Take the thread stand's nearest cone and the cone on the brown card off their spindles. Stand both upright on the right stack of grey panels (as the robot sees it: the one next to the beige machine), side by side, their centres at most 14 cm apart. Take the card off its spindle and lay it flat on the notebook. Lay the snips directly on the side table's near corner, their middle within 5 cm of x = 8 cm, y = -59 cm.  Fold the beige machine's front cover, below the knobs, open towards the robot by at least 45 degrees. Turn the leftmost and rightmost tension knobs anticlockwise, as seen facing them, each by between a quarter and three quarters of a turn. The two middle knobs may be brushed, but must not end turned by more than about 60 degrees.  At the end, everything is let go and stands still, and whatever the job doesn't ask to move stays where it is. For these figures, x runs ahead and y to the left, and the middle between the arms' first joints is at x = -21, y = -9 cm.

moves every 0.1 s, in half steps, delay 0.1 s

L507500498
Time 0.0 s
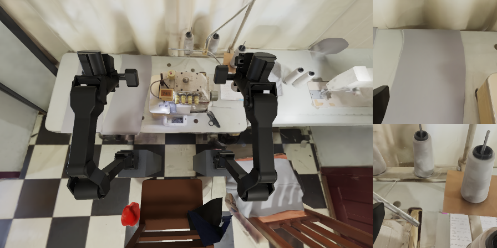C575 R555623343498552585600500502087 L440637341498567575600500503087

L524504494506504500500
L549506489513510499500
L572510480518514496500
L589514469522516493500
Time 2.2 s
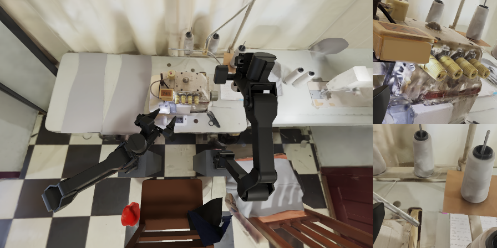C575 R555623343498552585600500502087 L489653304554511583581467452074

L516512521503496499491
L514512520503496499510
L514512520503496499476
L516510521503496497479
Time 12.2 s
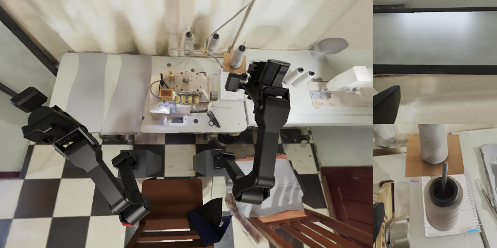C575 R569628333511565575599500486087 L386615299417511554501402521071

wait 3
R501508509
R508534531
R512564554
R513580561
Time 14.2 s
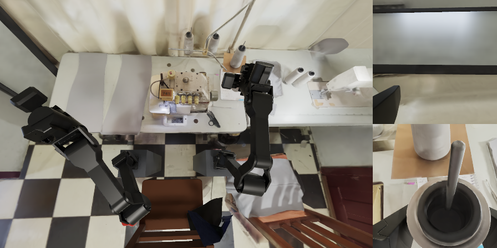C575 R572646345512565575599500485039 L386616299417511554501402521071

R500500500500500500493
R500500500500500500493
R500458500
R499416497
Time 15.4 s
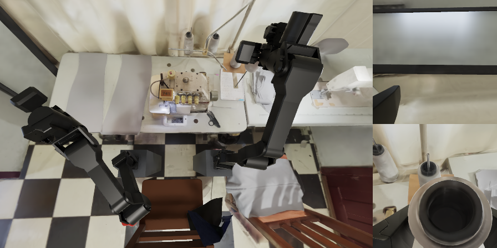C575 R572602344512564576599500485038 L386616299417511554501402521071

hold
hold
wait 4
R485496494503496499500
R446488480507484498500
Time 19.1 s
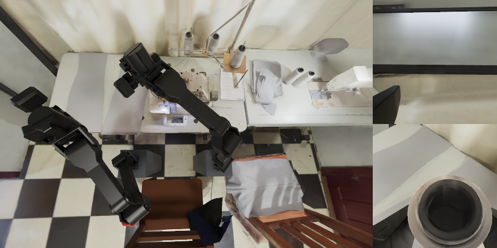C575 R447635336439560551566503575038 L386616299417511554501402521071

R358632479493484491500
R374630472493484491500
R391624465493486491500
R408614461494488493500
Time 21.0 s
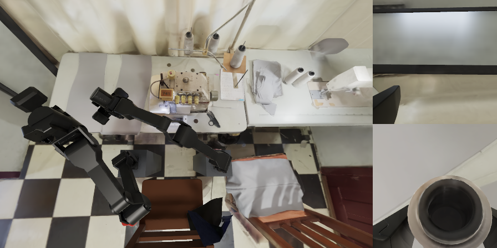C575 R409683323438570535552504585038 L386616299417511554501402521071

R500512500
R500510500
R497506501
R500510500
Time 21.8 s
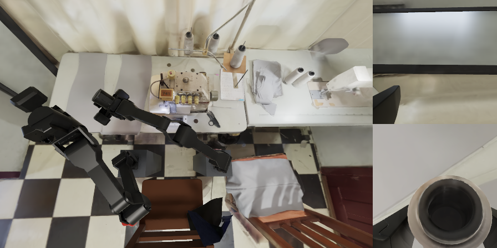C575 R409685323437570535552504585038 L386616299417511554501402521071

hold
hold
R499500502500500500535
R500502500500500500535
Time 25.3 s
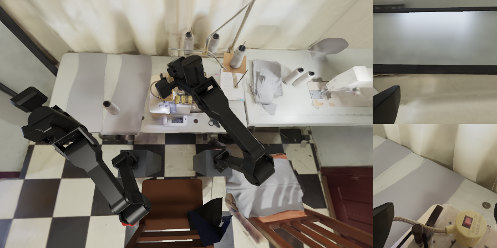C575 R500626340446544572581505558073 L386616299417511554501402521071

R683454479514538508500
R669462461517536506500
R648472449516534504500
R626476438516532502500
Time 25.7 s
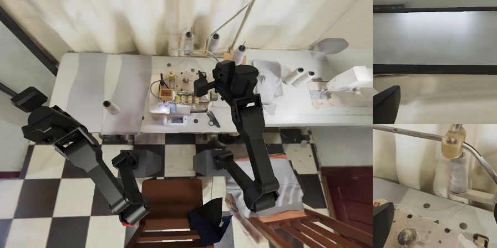C575 R535617333465533588593504536073 L386616299417511554501402521071

R606484435515532501500
R585492438513530499500
R564496445511524498500
R547500454510518497500
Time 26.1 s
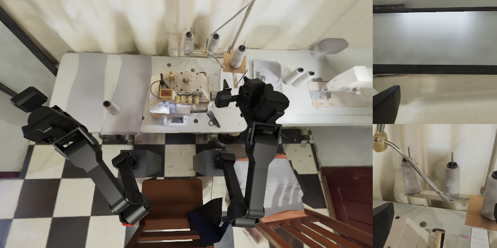C575 R554615321484524596599501516073 L386615299417511554501402521071

R532500465507514498500
R519500479504510500500
R505500491
hold
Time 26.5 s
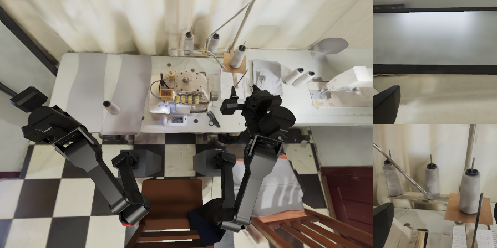C575 R558615316490521597600500510073 L386615299417511554501402521071

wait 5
R501498503
R506496513496500500500
R509492527491502501500
R515488540487504501500
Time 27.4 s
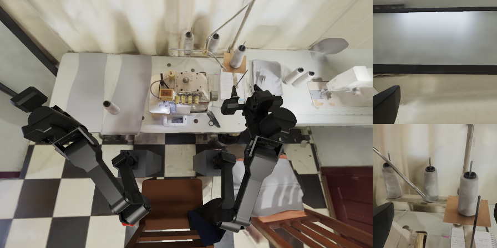C575 R558612317491521597600500510073 L386616299417511554501402521071

R520490555482504502500
R525490565480506501500
R525496576478508500500
R527506587477508500500
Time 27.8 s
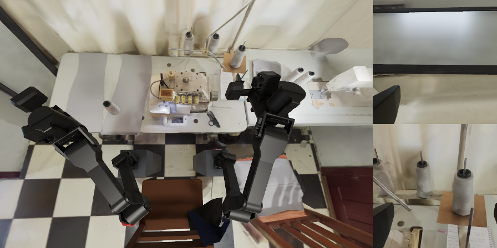C575 R563613331494536593600503505073 L386616299417511554501402521071

R527510593476508502500
R525520597476506502500
R524530596475506499500
R524538596475506497500
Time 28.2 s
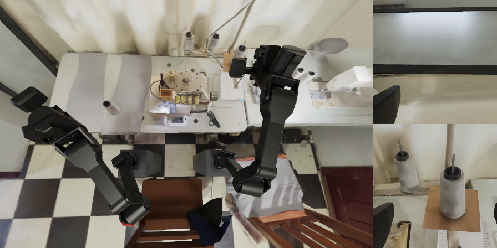C575 R569617350498552585600503500073 L386616299417511554501402521071

R521542591477506498500
R518546582479506499500
R513548569482504497500
R510542557484504496500
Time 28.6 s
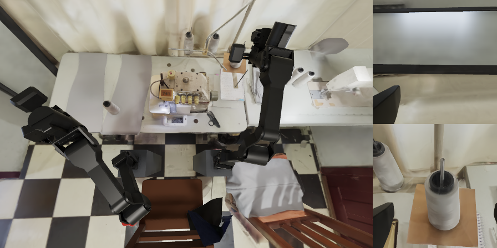C575 R572627366502564576600501496073 L386616299417511554501402521071

R508532541488502498500
R506520524494502500500
R501508509
hold
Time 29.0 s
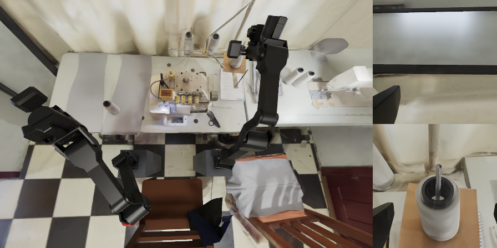C575 R573632372504569573600500495073 L386616299417511554501402521071

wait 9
R502516511
R502552535
R500584551
R499578542
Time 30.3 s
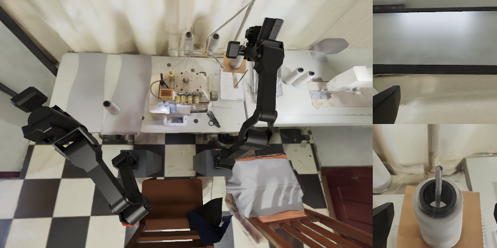C575 R573641377504569573600500495073 L386616299417511554501402521071

R502538518
R501508503
hold
hold
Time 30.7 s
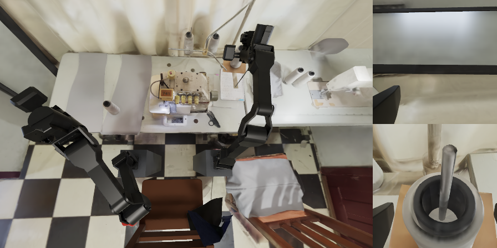C575 R573646380504569573600500495073 L386616299417511554501402521071

hold
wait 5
R500500500501500498460
R500502500500500500460
R498502499500500500474
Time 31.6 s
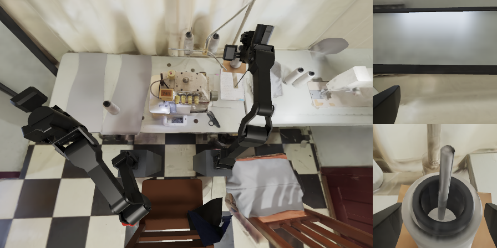C575 R573646380504569573600500495039 L386616299417511554501402521071

R498498499502500501494
R500502500500500500495
R500502500500500500494
R499500502500500500494
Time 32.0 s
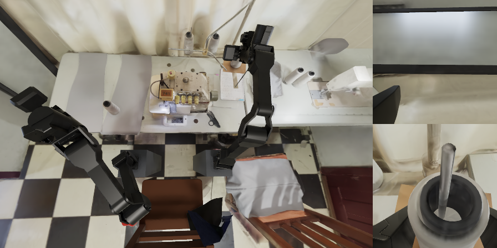C575 R573646380504568573600500495038 L386615299417511554501402521071

R500456500502500501504
R499414497
R498390493507500498500
R499390491511500498500
R499396487517500500500
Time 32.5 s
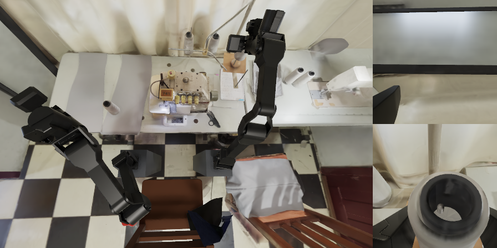C575 R573627380504566575600500495038 L386615299417511554501402521071

R499392480522500500500
R499396474527500497500
R499394468531500497500
R501438479520500499500
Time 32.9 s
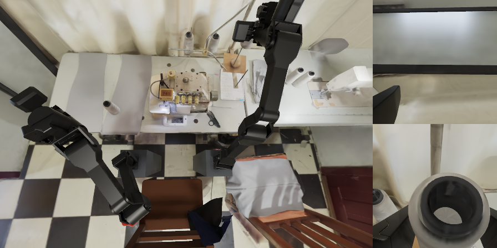C575 R573606375505552585600499495038 L386615299417511554501402521071

R500478494508500501500
hold
hold
hold
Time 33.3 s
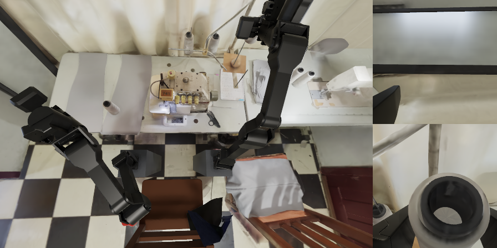C575 R573604375505549587600499495038 L386615299417511554501402521071

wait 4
R489494494
R464482478501496498500
R430464454505492498500
R402446427508488496500
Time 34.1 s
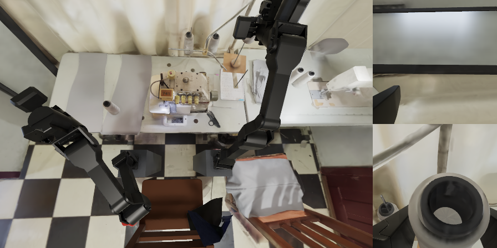C575 R566600370502548588600499498038 L386616299417511554501402521071

R386440399510484497500
R385438373511482498500
R399442355513482499500
R418448343515480501500
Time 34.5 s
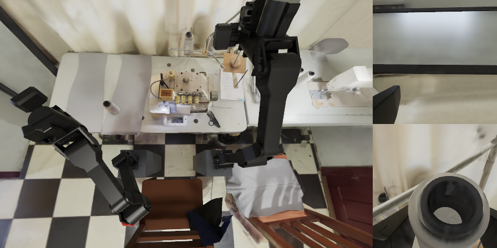C575 R542587347492540591599496510038 L386616299417511554501402521071

R443456340514480503500
R469468345513480505500
R493480359512482507500
R511488380511484506500
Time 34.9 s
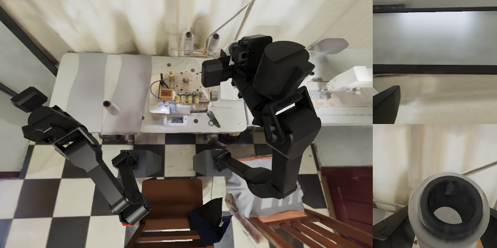C575 R534578315478530593597497524038 L386616299417511554501402521071

R520494407509486505500
R521500433507490505500
R514502463503494503500
R507500488
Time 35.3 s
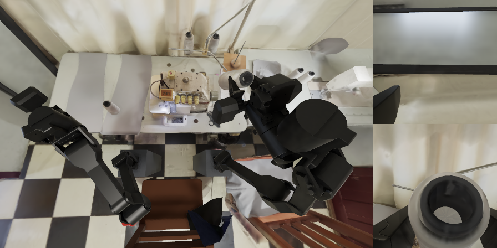C575 R538576299471522593595500530038 L386616299417511554501402521071

hold
R497504501
hold
hold
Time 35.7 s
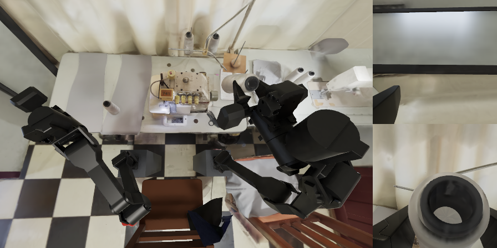C575 R539576298469522593595500531038 L386616299417511554501402521071

R491502507
R461506524496494499500
R422516550493486497500
R380530570491480495500
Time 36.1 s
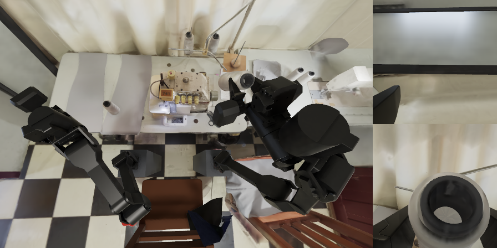C575 R532577303466524591594500535038 L386616299417511554501402521071

R343548582489474494500
R312572585486470492500
R293598578484468492500
R273630564483464489500
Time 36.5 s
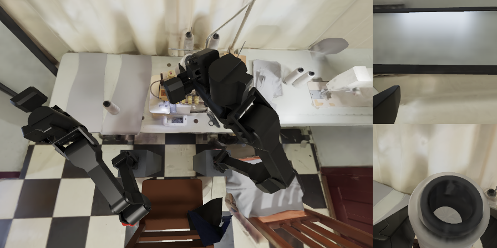C575 R494594322451537579585499553038 L386616299417511554501402521071

R276650539485464490500
R281676514483464489500
R297694490483464489500
R318702466483464489500
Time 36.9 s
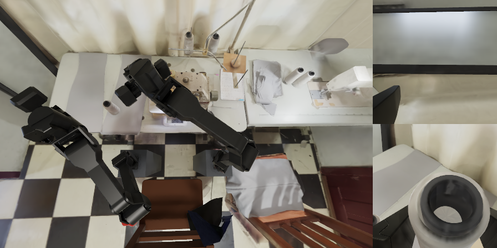C575 R452628326437550560569501572038 L386616299417511554501402521071

R346702449485466490500
R378690437486470491500
R407672435488474491500
R433642439489480494500
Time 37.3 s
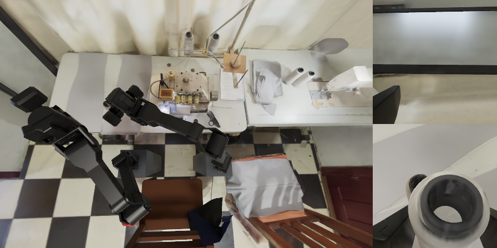C575 R427668314430559540553505585038 L386616299417511554501402521071

R457604450491484495500
R478564468495490496500
R490520486
R498504495
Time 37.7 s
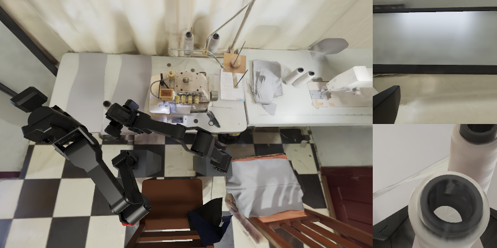C575 R421682307429563532546508588038 L386616299417511554501402521071

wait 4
R499502497
R498504499
R499510502
R500514500
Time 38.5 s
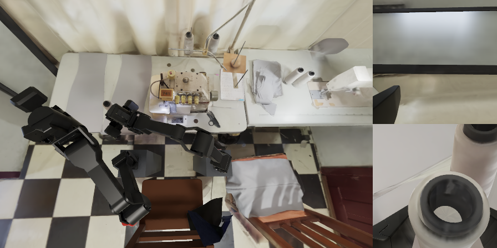C575 R421683307429562532546507588038 L386616299417511554501402521071

R500512500
R501512498
R500512500
R501514498
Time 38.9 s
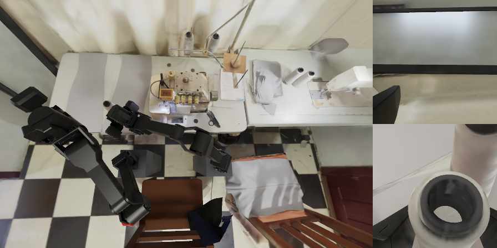C575 R421685307429562532546507588038 L386616299417511554501402521071

R500512500
R498512499
R498512499
R501514498
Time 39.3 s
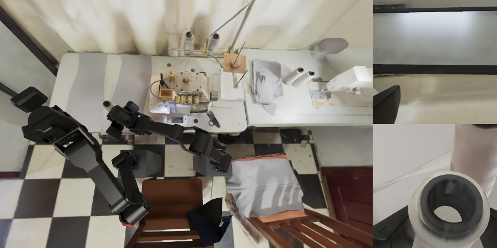C575 R421686307428562532546508588038 L386616299417511554501402521071

R500500500
R500500500500500500500
R500504496
R500504500
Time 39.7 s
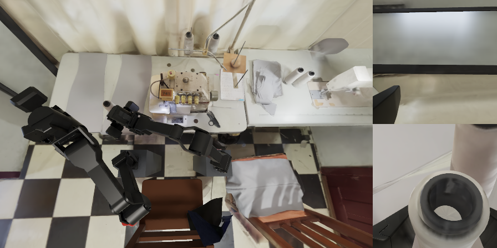C575 R421686308428561532546508588038 L386616299417511554501402521071

R500506500501500498535
R502506501501500498535
R501504498498500499525
hold
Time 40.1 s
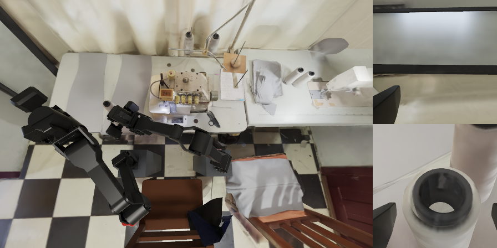C575 R421686308428561533546507588075 L386616299417511554501402521071

hold
hold
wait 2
R528468487
R557432474
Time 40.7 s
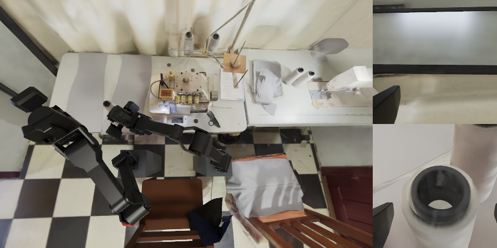C575 R423685307429562532546507588073 L386616299417511554501402521071

R574418468505500504489
R575418471511500511489
R579420472513500511488
R578420469513498511493
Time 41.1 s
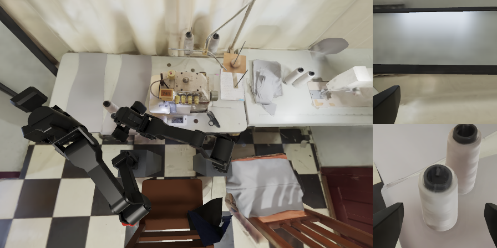C575 R437667301425556535546505589057 L386616299417511554501402521071

R578418469512498513484
R578424469512498513500
R578420469512500513482
R578418469513500511500
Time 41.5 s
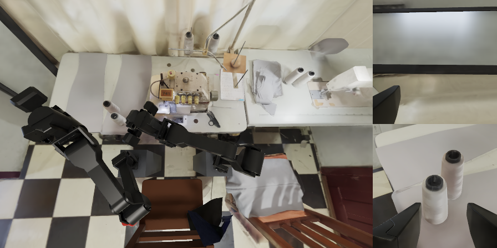C575 R452650295420545539544502590037 L386616299417511554501402521071

R548450482508500507493
R517482496503500503507
hold
hold
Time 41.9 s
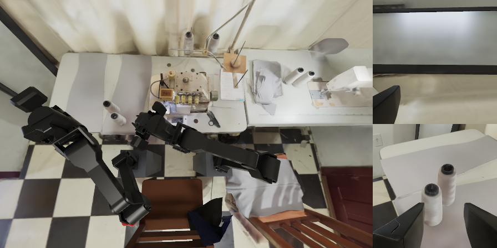C575 R458644292418541540544499590028 L386616299417511554501402521071

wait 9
R509500505503502499500
R533498519509508499500
R571498538518516498500
R605500550527522497500
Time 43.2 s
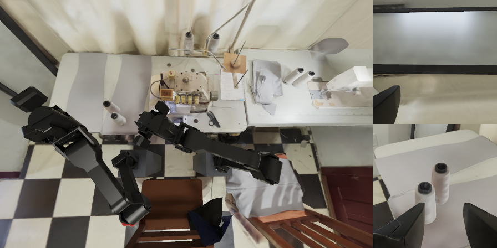C575 R464643296421540546548494587028 L386616299417511554501402521071

R631508556532530495500
R645516552534536494500
R651528546536538490500
R650538537535540487500
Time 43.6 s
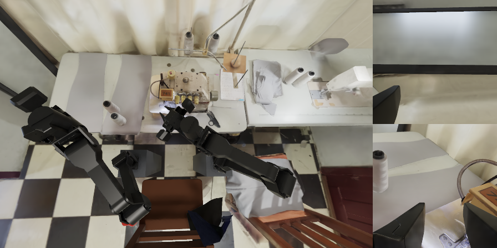C575 R492646306435529571565473571028 L386616299417511554501402521071

R641542529531540486500
R623546521527538485500
R601542515522534487500
R576536509515526489500
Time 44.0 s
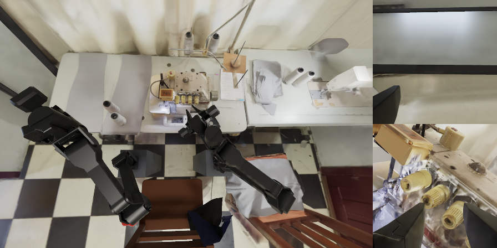C575 R518655311459519589576454545028 L386615299417511554501402521071

R545520504509516493500
R518506503505506498500
hold
hold
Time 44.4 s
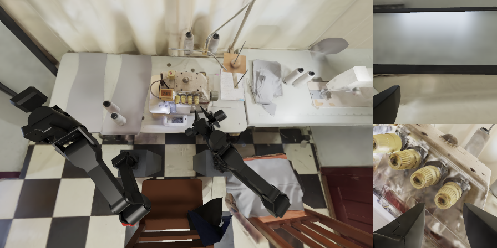C575 R524657311466516593578450538028 L386615299417511554501402521071

hold
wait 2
R496504509502502501500
R494508521504504501500
R492510527504506501500
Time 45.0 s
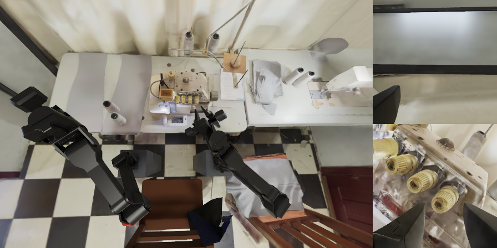C575 R523656313466513593580451536028 L386615299417511554501402521071

R492508527504506501500
R492510527504506500500
R495510526504506500500
R497508520
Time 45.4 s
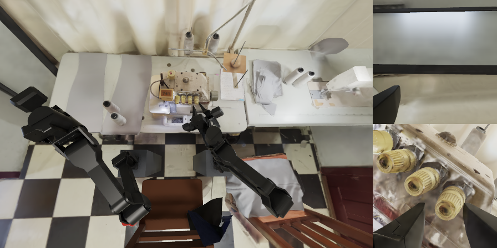C575 R521660318470512595580450532028 L386615299417511554501402521071

R497504514
R496504509
R499500504502500501486
R499498502502500501486
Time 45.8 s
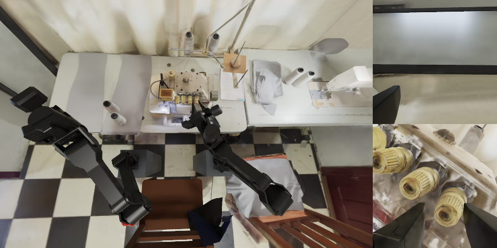C575 R522660320472511595581450530020 L386615299417511554501402521071

R500500500500500500494
R498502499500500500495
R498500499500500500495
R498500499500498500495
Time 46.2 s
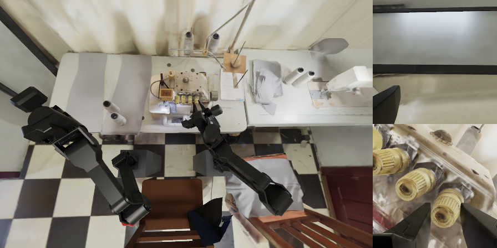C575 R522660320472510595581450529019 L386616299417511554501402521071

R500500500512496457505
R500502500526494414500
R499500497535490391500
R501502498535490391500
